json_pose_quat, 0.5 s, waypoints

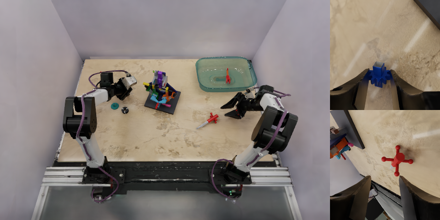R 318 -309 98, 38 61 -70, -45 -54 -71, 49. L 472 235 48, 59 -50 -64, -78 -57 -27, 35. Camera -155 12 954, 48 0 -87, 0 -100 0
{"right": {"position": [0.318, -0.309, 0.098], "rotation": [0.379, -0.872, 0.297, -0.088], "gripper": 0.049}, "left": {"position": [0.472, 0.235, 0.048], "rotation": [0.074, 0.782, -0.456, 0.419], "gripper": 0.035}}

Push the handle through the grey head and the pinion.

{"right": {"position": [0.308, -0.309, 0.074], "rotation": [0.381, -0.861, 0.334, -0.052]}, "left": {"position": [0.471, 0.235, 0.048], "gripper": 0.000}}
